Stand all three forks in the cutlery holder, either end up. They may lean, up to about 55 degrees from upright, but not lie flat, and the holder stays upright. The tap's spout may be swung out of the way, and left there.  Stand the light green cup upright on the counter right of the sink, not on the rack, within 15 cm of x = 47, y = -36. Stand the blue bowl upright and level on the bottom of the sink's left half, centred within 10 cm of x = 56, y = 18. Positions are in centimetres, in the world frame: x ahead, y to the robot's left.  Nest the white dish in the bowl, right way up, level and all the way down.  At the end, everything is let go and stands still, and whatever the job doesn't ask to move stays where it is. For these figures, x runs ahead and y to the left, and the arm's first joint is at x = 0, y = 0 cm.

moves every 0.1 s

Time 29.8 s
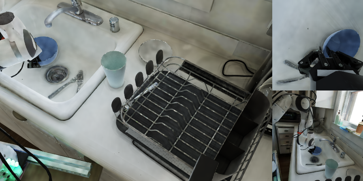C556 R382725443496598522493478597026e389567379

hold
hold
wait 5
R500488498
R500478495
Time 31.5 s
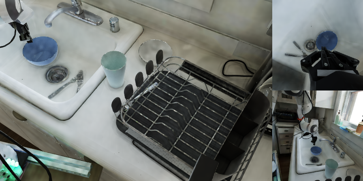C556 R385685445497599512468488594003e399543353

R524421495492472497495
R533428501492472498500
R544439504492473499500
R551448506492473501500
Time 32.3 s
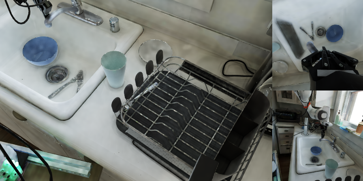C556 R415655442503600498428503570000e398535337

R539496480500479504500
R541498480500479504500
R543499484501479504500
R543500488501479504500
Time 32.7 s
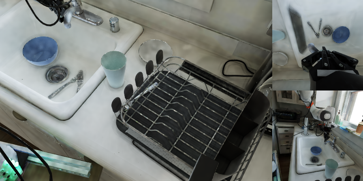C556 R431655437503600498417504555000e400535336

R544500494501478504500
R544499501501478504500
R545500510501478504500
R546502517501478504500
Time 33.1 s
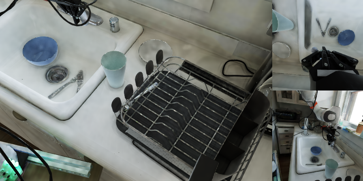C556 R446653434503600498408504538000e404536336

R546504523501478504500
R546506527501478504500
R538506527501481503500
R530506525501484503500
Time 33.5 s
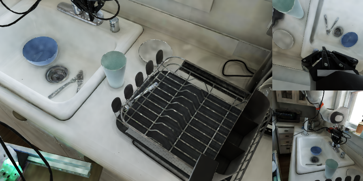C556 R460653438502600498402503522000e411539340

R517506520500488503500
R507505515500492503500
R501504512501494503500
R499503510501495502500
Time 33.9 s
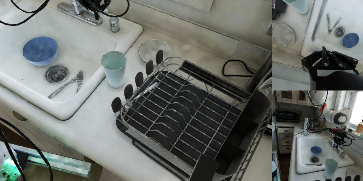C556 R463654440502600498402502517000e414542342

R498502508501496502500
R497502508501496502500
R497502507501497502500
R496502506501498502500
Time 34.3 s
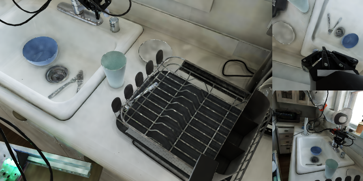C556 R464654441501600498401502514000e415542343

R496502505
R496501504
R496500502
R497499501
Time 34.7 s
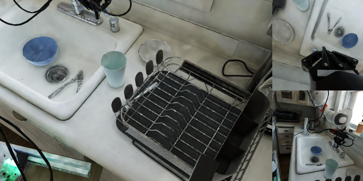C556 R463655443500600498401501513000e416543344

R498499500
hold
hold
hold
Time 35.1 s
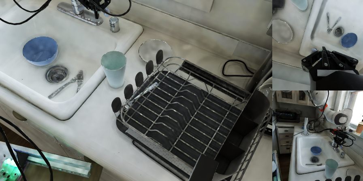C556 R462655443500600499401500514000e415543343

hold
R500499498
R500499498
R500499498
R500499498
R500499498
R493501491
R486504483
R474508470
R465510460
R459514454501499498500
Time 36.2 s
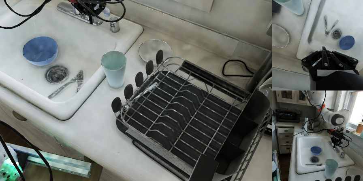C556 R456658437497600497401498514000e412540341

R457516451500499497500
R456530453495496497514
R457543458490493498514
R460559467486491498526
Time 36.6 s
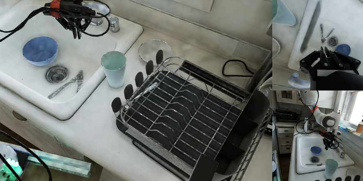C556 R442666423497599489400498509014e406537338

R466571475484491498516
R475582484486493498516
R483589491489495499508
R494594497494497498500
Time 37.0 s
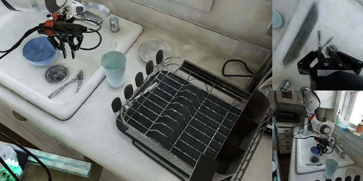C556 R432687416498597475400498500030e412543347

R501596503497499498500
R505589508
R505582510
R505564512501501497500
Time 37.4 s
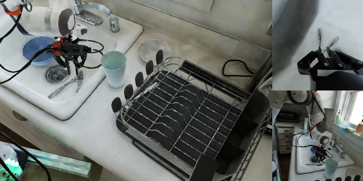C556 R432711414497596472400497499030e420555359

R505550512502501497500
R505531511502500497500
R505517510502500496500
R505509509502500496500
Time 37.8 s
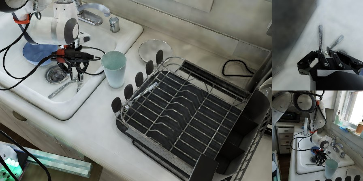C556 R432720415497596471400497499030e423562364

R504505508502500496500
R503505507502500496500
R503506505502500496500
R502506504501501497500
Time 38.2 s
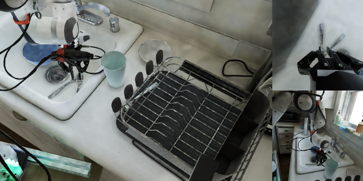C556 R433720416500596472400499499030e422563365

R501505502
R501504502
R501502501
hold
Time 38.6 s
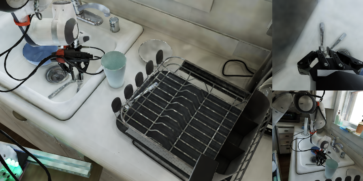C556 R433721417500596473400500500030e422564366

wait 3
R500506497
R500514494
R500523490
R499530487
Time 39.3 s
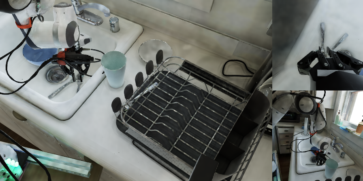C556 R434725416501596473400501500030e423565367

R499530488
R498527490
R499521493
R500517496
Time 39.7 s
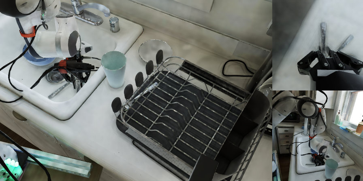C556 R433733412500596472400500500030e424570370

R500510499
R500500500
R500500500
hold
hold
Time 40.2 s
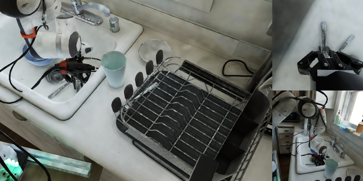C556 R433733412500596473400500500030e425571370

R500501499500500500470
R500501499500500500470
R500501499500500500473
R499501499500500500483
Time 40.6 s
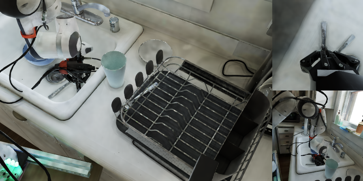C556 R434733412500596473400500500009e425571370

R499501499500500500491
R499501499500500500491
R499501499500500500491
hold
R499493499
R499484499
R499466499
R499449499
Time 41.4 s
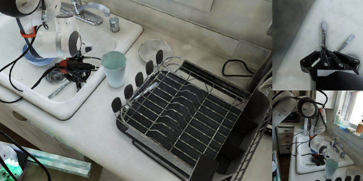C556 R434731413501596474400501500009e424569369

R498437497
R495430493
R494438489498500503491
R494448487498500503491
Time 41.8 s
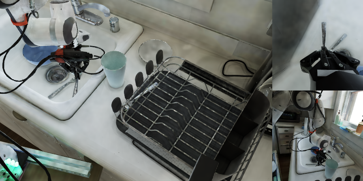C556 R435717416503597475400503501009e420560364

R494464485498499504491
R494477486498499504491
R493485487498499504491
R493489489497500504491
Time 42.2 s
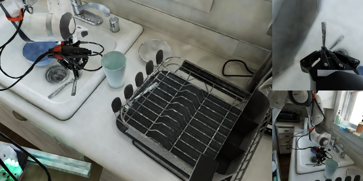C556 R435712414503597474400504500009e419556360

R494490490498500504491
R494489491498500504491
R496489493499499503491
R498491495
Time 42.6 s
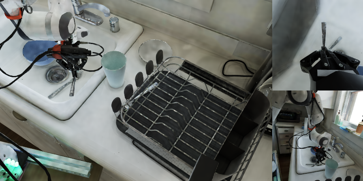C556 R434710413500596473400501500009e419555359

R499494497
R499498498
hold
R500502501
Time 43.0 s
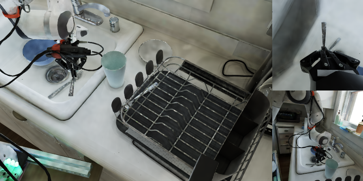C556 R433709412500596473400500500009e418553358

R500502501
R501502502
R501502502
R501502502
R501502502
R501502502
R501502502
R501495501501502499491
R501487500501503497491
R501466497504507493491
R502446493506510490491
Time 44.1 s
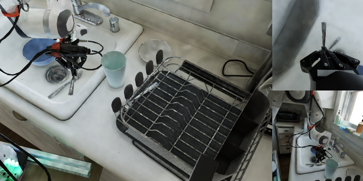C556 R434706412501597474400502503009e416551355

R500423487508514486491
R498407483510517483491
R497398478511518481491
R496395474511519480491
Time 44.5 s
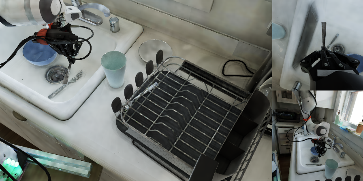C556 R436683412512598483403515518009e404538341

R500399469511519480491
R505405467511520480491
R514415463511520481491
R521424462512520481491
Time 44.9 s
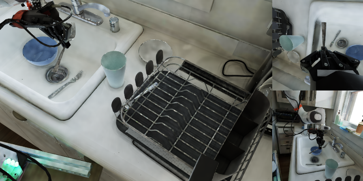C556 R438656406527596489412529537009e386531318

R532434459512519481491
R544441455512519480491
R557450450511519480491
R564457448511519480491
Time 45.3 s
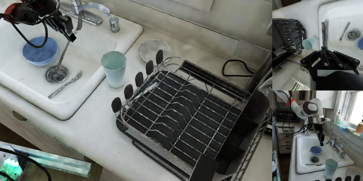C556 R451638395541591493426538556009e374531302

R570464447511519480491
R573468448512518480491
R575471450513517480491
R575473451513517480491
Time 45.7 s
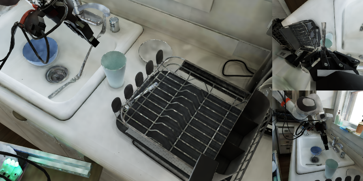C556 R473628379556582492446544572009e367534298

R575475454513517481491
R575476457512517481491
R577479461512516481491
R580481465512516482491
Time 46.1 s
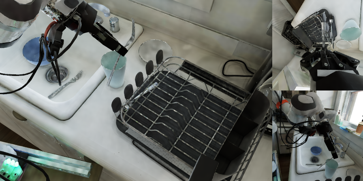C556 R496621363570571489469544585009e365533304

R585484470513516483491
R589487475513516483491
R593490481513515483491
R596493485513515483491
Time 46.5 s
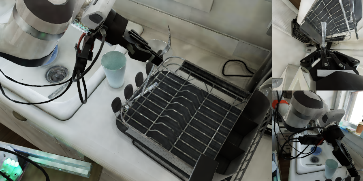C556 R519615351579558482494538592009e376531312

R599496488514515484491
R602498489514515483491
R604499488513515483491
R605500488512515482491
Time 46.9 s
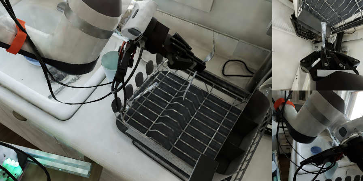C556 R545612343584547474515526595009e398531315

R605500487512515482491
R605500486512515482491
R597501488511513484491
R588502490510511485491
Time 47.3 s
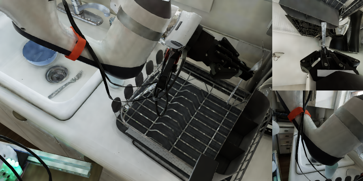C556 R570612337585537463535512593009e419537317

R568509496507508488491
R551515500505505490491
R533523505503502493491
R522527507501500495491
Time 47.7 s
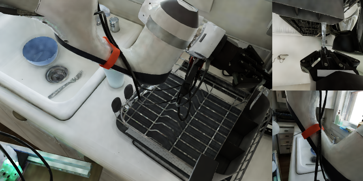C556 R583617334585533459542505591009e432544318

R515532506501499497491
R513536505502498499491
R513539504
R513541504502498500491
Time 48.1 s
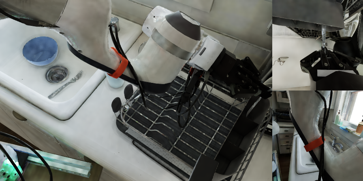C556 R585628333584535459542504590009e437547319

R513543504503498500491
R513544505503498501491
R513539506503497500491
R513534507502497500491
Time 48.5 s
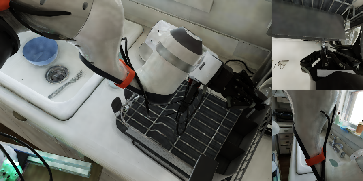C556 R586640332583538459544503590009e442552320

R512522508502496499491
R511512509502496499491
R510505509501496498517
R509502508501496498517
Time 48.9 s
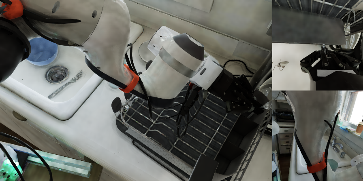C556 R587644332582539459544503590014e444554320

R508502508501496498517
R507503508501496499507
R506504507501497499500
R504504505
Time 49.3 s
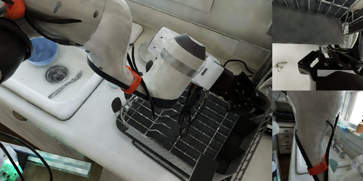C556 R588644334584539462541502591026e445555320

R502502503
R501501501
hold
hold
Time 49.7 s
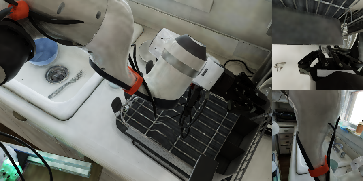C556 R589644334584538462540501591026e445555321

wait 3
R491494503
R483489507
R468481512499500501500
R454474515
R435472514492497504500
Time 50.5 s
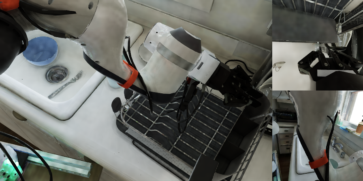C556 R585641339586538465538501593026e441552322

R421471510487495506500
R406474504478492510505
R397476499471489512505
R391478495467487513507
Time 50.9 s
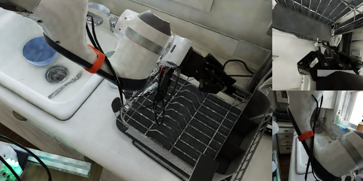C556 R565635346587539469525521595032e426541322

R389478494465486514500
R388478493464486514505
R388478492464486513500
R390479493464486513506
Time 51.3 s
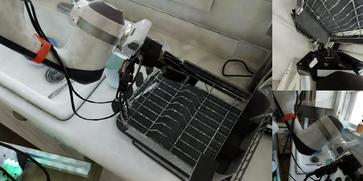C556 R537630349586542472503551586037e404532318

R391480492463485513500
R396486491463485512500
R401492490463485512500
R409504489463485512505
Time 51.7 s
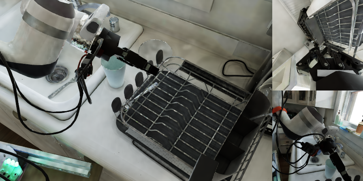C556 R511627353586545475480575563040e381530311

R417514488463485512505
R427528488463485512500
R436539488463485512500
R447554489463485512500
